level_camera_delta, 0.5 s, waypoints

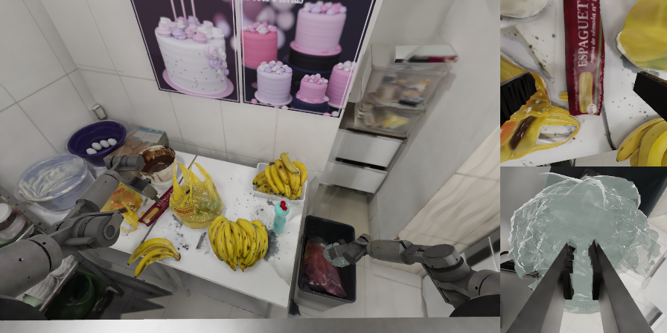R 441 1178 462, -4 98 20, 98 0 22, 11. L -481 943 652, 10 98 18, 87 1 -50, 96. Base. Camera 1071, 0 75 67, 100 0 0

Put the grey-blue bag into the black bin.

R500547500500500500489 L500505500500500500499 B500500500
